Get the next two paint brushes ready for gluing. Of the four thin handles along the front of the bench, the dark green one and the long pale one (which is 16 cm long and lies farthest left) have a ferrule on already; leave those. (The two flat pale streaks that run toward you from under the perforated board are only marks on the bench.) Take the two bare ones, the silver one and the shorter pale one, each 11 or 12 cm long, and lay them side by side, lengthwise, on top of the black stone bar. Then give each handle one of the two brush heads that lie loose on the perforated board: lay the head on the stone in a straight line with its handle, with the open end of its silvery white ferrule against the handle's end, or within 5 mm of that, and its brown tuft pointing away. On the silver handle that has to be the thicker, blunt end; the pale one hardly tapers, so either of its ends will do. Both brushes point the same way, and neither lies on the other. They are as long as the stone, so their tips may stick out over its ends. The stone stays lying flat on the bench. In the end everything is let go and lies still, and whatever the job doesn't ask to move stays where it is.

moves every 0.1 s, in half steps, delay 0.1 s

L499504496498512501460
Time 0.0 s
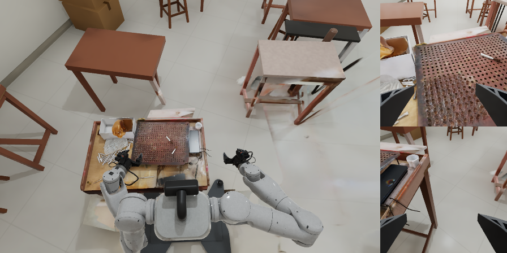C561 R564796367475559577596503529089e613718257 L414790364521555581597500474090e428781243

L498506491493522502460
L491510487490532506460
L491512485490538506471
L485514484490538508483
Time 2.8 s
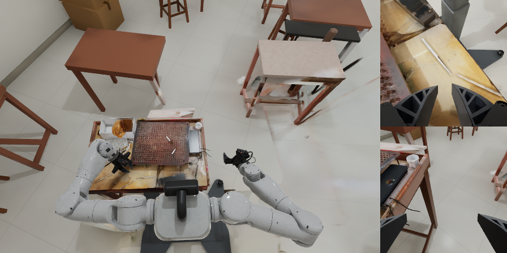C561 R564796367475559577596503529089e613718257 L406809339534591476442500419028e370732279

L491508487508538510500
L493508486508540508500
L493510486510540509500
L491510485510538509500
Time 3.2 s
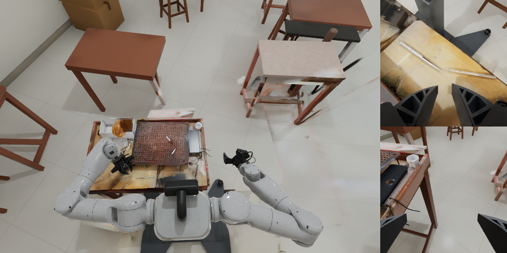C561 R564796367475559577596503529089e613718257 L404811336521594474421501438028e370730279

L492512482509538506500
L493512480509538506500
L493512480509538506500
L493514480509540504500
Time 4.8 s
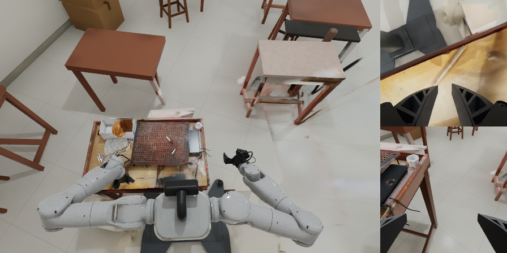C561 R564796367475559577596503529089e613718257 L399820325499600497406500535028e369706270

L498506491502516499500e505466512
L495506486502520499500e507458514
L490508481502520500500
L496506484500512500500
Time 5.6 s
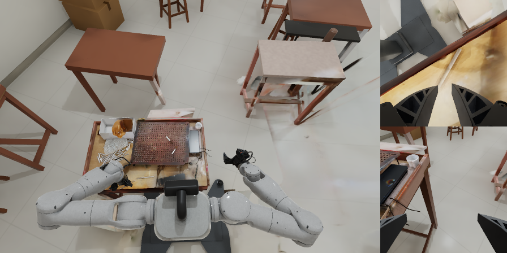C561 R564796367475559577596503529089e613718257 L398821323500600500412500548028e370700272

L500508498500514500500
L500516498500530500500
L500520500500534500500
L500522500500532500500
L500522498499532498500e501502521
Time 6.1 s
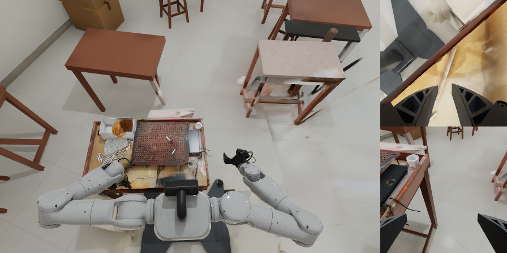C561 R564796367475559577596503529089e613718257 L398825323500600501428500569028e370702274

L500520498499534498500e502498523
L494520492498532501500
L498518493498528501500
L500514498500520500500
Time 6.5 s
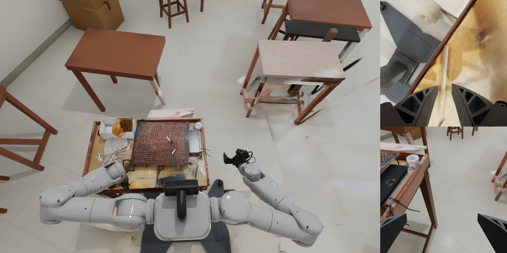C561 R564796367475559577596503529089e613718257 L398828323500600500444500583028e370702276

L500512498500510500500
L499512498
L500512500
L502512500
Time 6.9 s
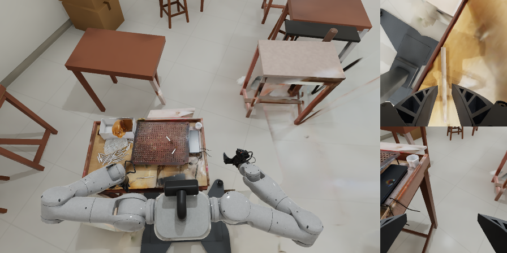C561 R564796367475559577596503529089e613718257 L398830322500600500448500585028e370705277

L501508502
L500504502e500498506
Le502492509
hold
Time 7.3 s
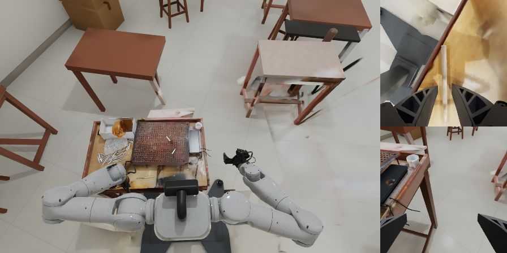C561 R564796367475559577596503529089e613718257 L398831322500600500447500585028e369706277

hold
hold
hold
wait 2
L500500500500500500471
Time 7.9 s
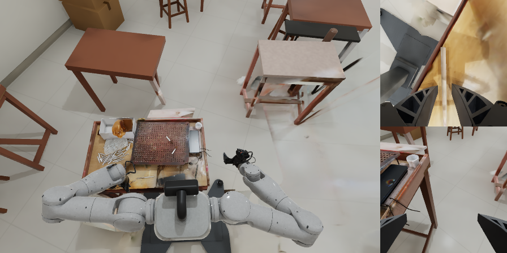C561 R564796367475559577596503529089e613718257 L398831322500600500447500585028e370705278

L500500500500500500471
L500500500500500500485
hold
hold
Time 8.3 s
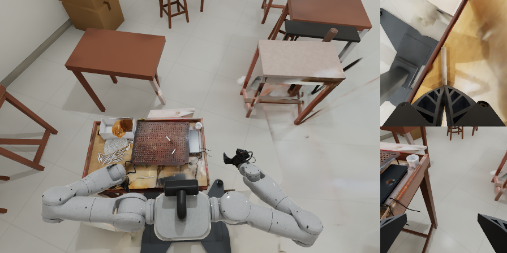C561 R564796367475559577596503529089e613718257 L398831322500600500447500585005e370704278

hold
L504488499
L509476498
L534464496500504500496
L555460493500510500496
L572472500500512498496
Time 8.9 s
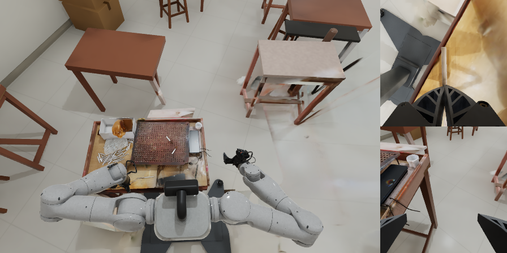C561 R564796367475559577596503529089e613718257 L405824322499600499450500587005e370703279

L575486506502512499496e494536509
L584496502501510496496e493554513
L554502491497506497496
L553504493497506497496
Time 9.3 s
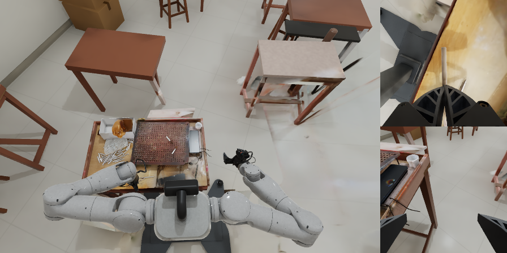C561 R564796367475559577596503529089e613718257 L416823323500600501455499589004e370707283

L564500501498508500496
L581500498496512499496e528480604
L550504488494510500496e526470585
L546500497498512501496
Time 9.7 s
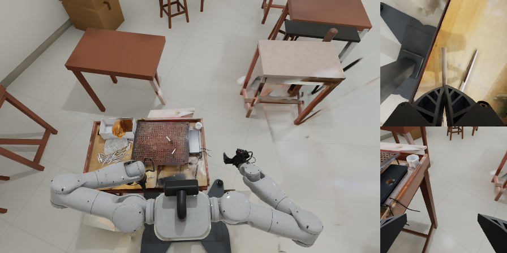C561 R564796367475559577596503529089e613718257 L428822325500600500460500592004e373707295

L558498508500510500496
L574496508498512500496e554480598
L547500501498508500496e547472576
L541498508500512502496
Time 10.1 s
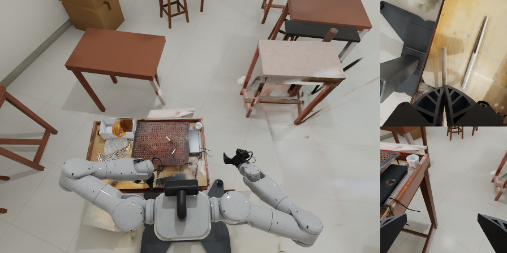C561 R564796367475559577596503529089e613718257 L440821327501600500465500594005e381704310

L555496512500510502496
L573496514500512500496e573482580
L546498505500508500496e564472559
L533502508501510504496
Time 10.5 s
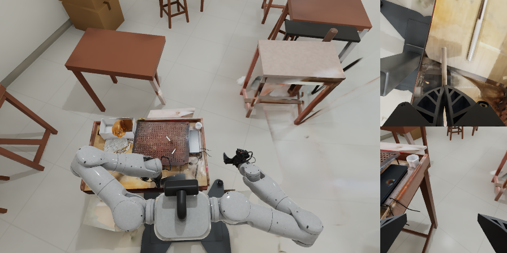C561 R564796367475559577596503529089e613718257 L451821329501600500470500595005e392701322

L537508509500508502496
L542510506500508500496e565486545
L532510504e565476539
L521506507501506504496
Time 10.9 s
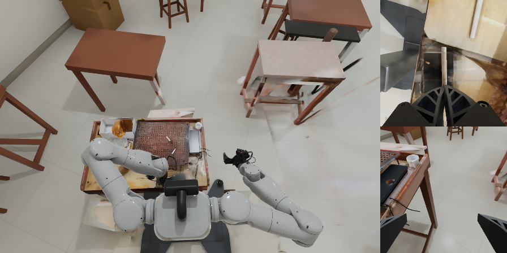C561 R564796367475559577596503529089e613718257 L459822330501600500474501596005e402699329

L517504506
L514502501500504500496
L506506500e528486511
L502510500e531484510
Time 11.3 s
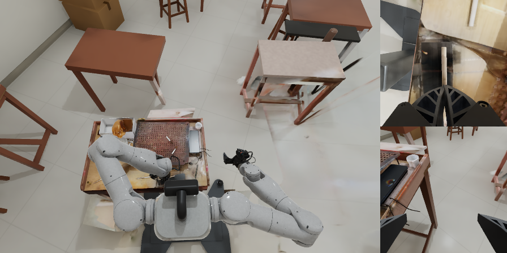C561 R564796367475559577596503529089e613718257 L462823331501600500476501597005e408698333

L494510500
L496510499
L496512499
L498512500
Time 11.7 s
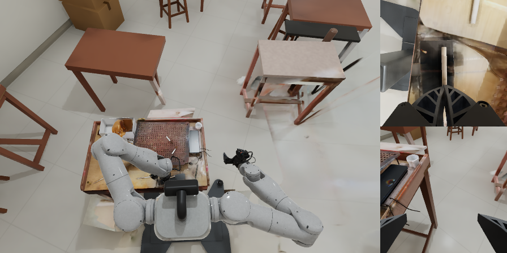C561 R564796367475559577596503529089e613718257 L462825331500600500476500597005e411697334

L498508500e515496506
L498504500e514492503
L494500500
hold
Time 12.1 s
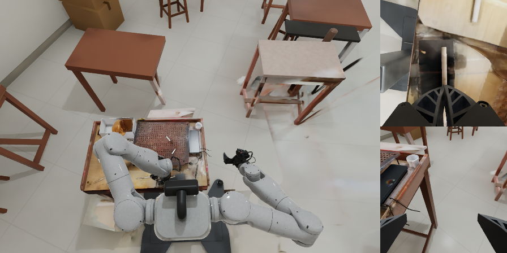C561 R564796367475559577596503529089e613718257 L461826331500600500476500597005e413697335

hold
hold
L498498500500500500524
L500498498500500500524
L500490498500500500517
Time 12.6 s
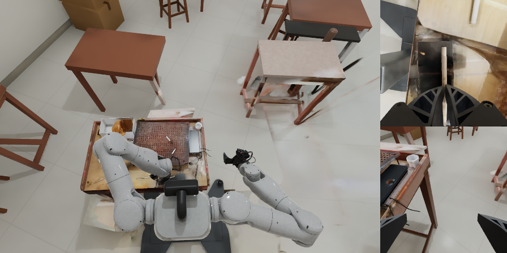C561 R564796367475559577596503529089e613718257 L461826331500600500476500597025e412696334

L500482500
L485468502500504500500e490462481
L468458504500506500500e477450469
L444472511502506500500
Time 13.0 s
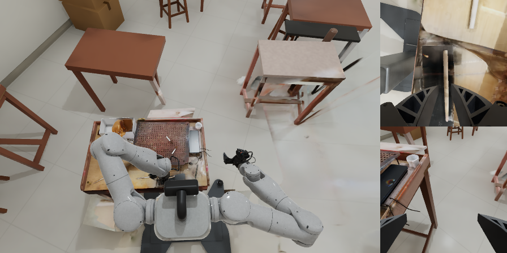C561 R564796367475559577596503529089e613718257 L458821330500600499479501598027e410691331

L431488512502506499500
L428498507500504500500
L430504509500504500500
L430510509502504500500
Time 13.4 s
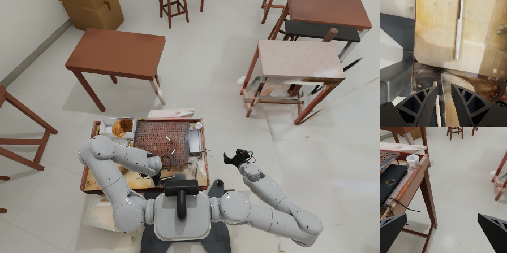C561 R564796367475559577596503529089e613718257 L445820332501600499484501599027e403686325

L432512510502504500500
L457506506
L466508506
L470510505500502500500
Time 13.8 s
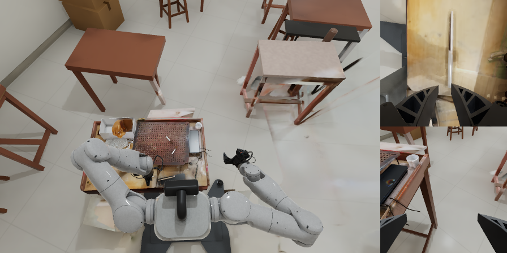C561 R564796367475559577596503529089e613718257 L435822333501600500487500599027e400685321

L468512504
L474510506500502500500
L479508503
L483506502
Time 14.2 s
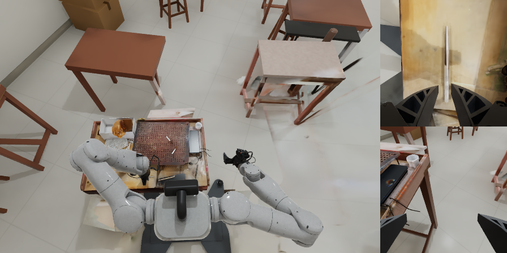C561 R564796367475559577596503529089e613718257 L429824333500600500488501599027e399685321

L487504501500502500500
L489504503
L489504503
L489504503
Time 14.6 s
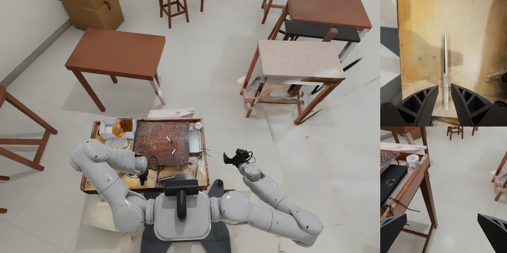C561 R564796367475559577596503529089e613718257 L427825334500600500489500599027e398685320

L489504501
L494504500
hold
hold
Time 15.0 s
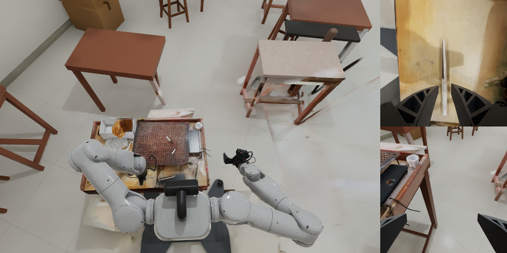C561 R564796367475559577596503529089e613718257 L426825334500600499489501599027e398686320

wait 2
L500508502
L500516502
L502518500
L504514501
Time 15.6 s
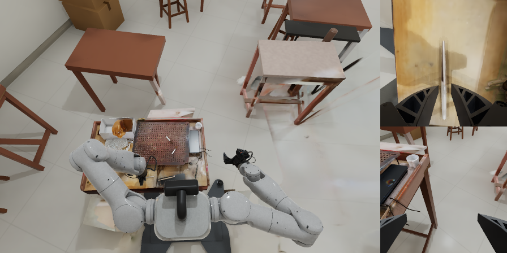C561 R564796367475559577596503529089e613718257 L425828334500600500489500599027e398687321

L504506501
L502506500
L502508500
L502510500
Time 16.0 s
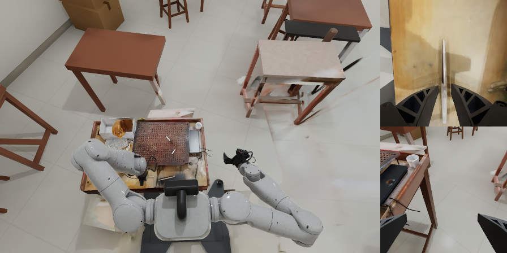C561 R564796367475559577596503529089e613718257 L425829334500600499489501599027e398689322

L501510502
L501508502
L502504500
hold
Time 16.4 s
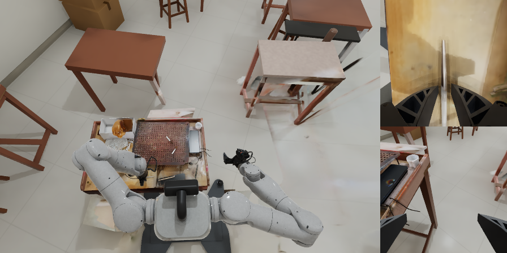C561 R564796367475559577596503529089e613718257 L425831334500600499489501599027e398690323

hold
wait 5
L502500500500500500473
L502500500500500500473
L500500500500500500486
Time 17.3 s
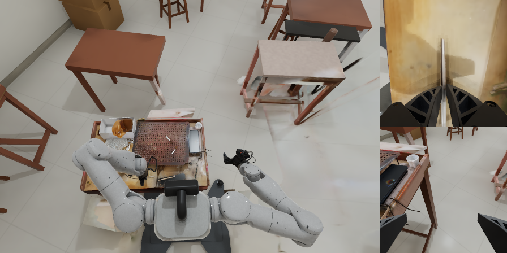C561 R564796367475559577596503529089e613718257 L426831334500600500489500599006e398690323

L498500500500500500495
L498500500500500500495
L500500500500500500495
L502488499
L507476498
L526464494500498500495
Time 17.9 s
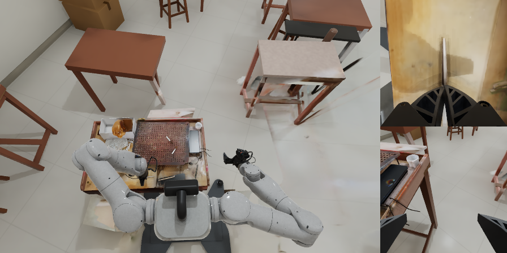C561 R564796367475559577596503529089e613718257 L427828333500600499489501599006e399688323

L545458493502494500495
L566468492502494500495
L573482489500494500495
L570490485500496498495
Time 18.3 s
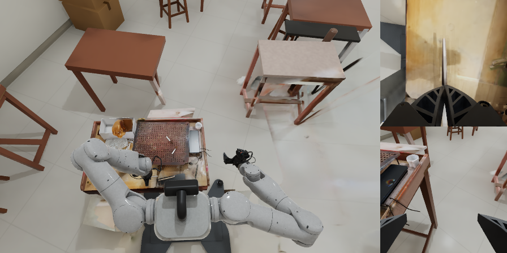C561 R564796367475559577596503529089e613718257 L437823332499600500484500599006e400687323

L568492482500496498495
L573492481498496500495
L570494483498496500495
L562500484500496498495
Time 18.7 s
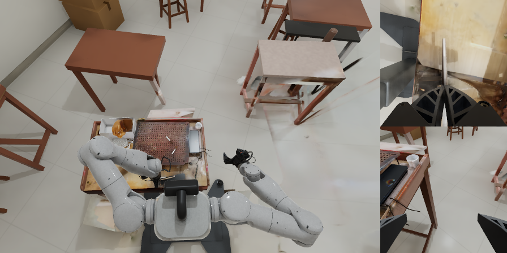C561 R564796367475559577596503529089e613718257 L451821329499600500479500598006e404690327

L551506486499496498495
L540508487
L533508494500498500495
L526506494
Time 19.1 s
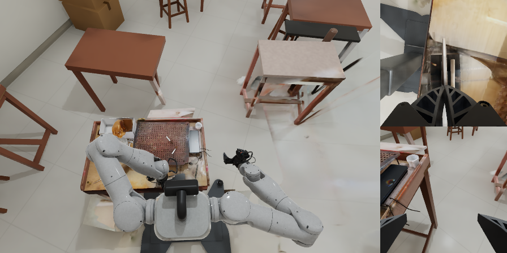C561 R564796367475559577596503529089e613718257 L459822327500600500477500597006e409693332

L522506495
L513504499
L506506500
L502510500
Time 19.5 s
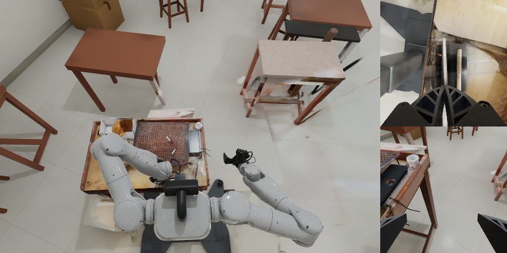C561 R564796367475559577596503529089e613718257 L462823326500600500477500597006e412695334

L502512500e518500509
L500512502e521498507
L497510503
L499510504
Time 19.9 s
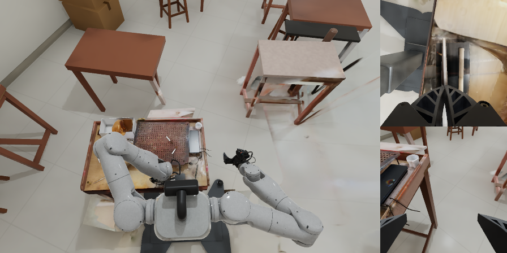C561 R564796367475559577596503529089e613718257 L462825326500600500477500597006e414696335

L500506500
hold
hold
hold
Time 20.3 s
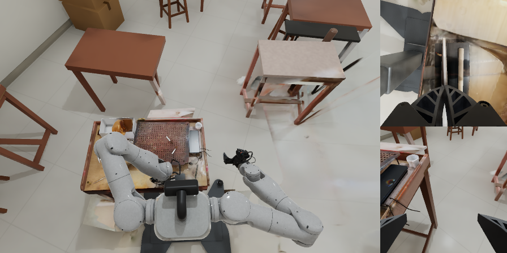C561 R564796367475559577596503529089e613718257 L462826326500600500477500597006e414696335

L500500502500498500515
L500500502500498500515
L500490502500500500511
L500482500
L503466513500488500500e499470487
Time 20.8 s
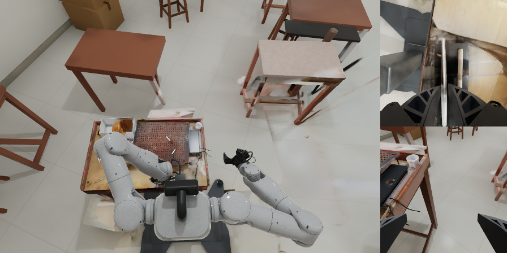C561 R564796367475559577596503529089e613718257 L462824326500600500477500597019e414694334

L508456527500476500500e494464484
L514458553502470499500
L516464568502470499500
L513470563502474500500
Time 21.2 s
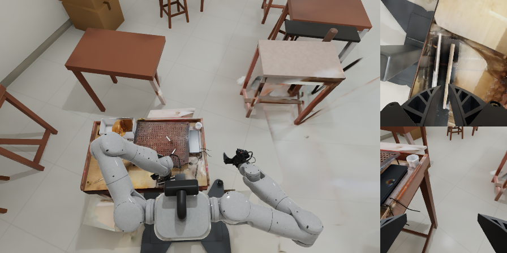C561 R564796367475559577596503529089e613718257 L464816335500600499456501590019e413689332

L515474564502474500500
L516478568502472500500
L515482564502476499500
L515484564502476499500
